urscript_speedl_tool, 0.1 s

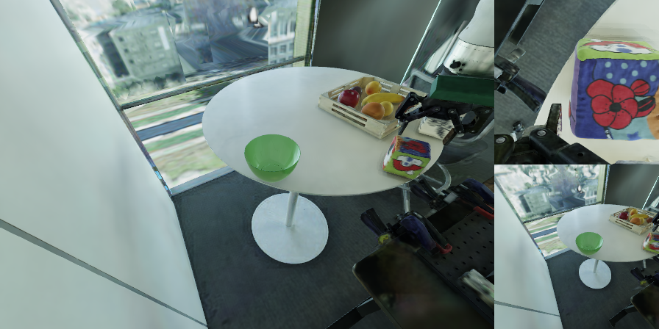R 410 339 390, -1 100 1, -86 -1 50, 88. Camera 448, -6 71 70, 100 8 0

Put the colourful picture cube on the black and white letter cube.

speedl(in_tool([0.000, 0.000, 0.000, 0.00, 0.00, 0.00]), a=5)
rq_move(0)
